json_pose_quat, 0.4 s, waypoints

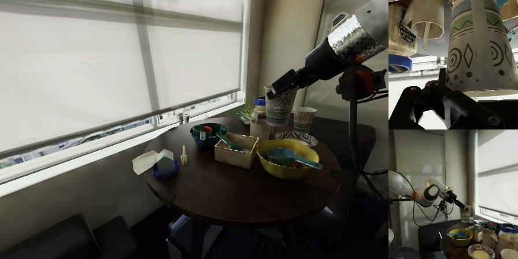R 548 37 245, 74 -20 -64, 27 96 0, 84. Camera 373 545 350, 69 -62 -38, -69 -72 -8
{"arm": {"position": [0.548, 0.037, 0.245], "rotation": [0.418, 0.124, 0.898, -0.056], "gripper": 0.084}}

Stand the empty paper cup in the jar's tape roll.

{"arm": {"position": [0.638, -0.111, 0.290], "rotation": [0.420, 0.118, 0.898, -0.058], "gripper": 0.083}}
